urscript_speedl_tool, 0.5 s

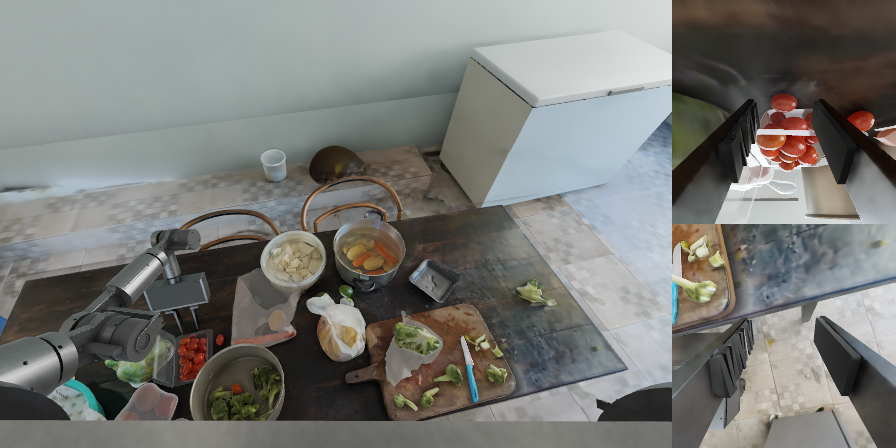R 655 856 147, -13 87 47, 99 14 2, 44. L -461 985 392, 11 87 -48, 98 0 21, 38. Base. Camera 1028, 0 77 63, 100 0 0

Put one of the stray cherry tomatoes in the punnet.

speedl(in_tool([0.000, 0.000, 0.000, 0.00, 0.00, 0.00]), a=5) # right
rq_move(137) # right
speedl(in_tool([-0.014, -0.002, 0.068, 0.00, -0.01, 0.01]), a=5) # left
rq_move(169) # left
set_base([0.000, 0.000, 0.000])
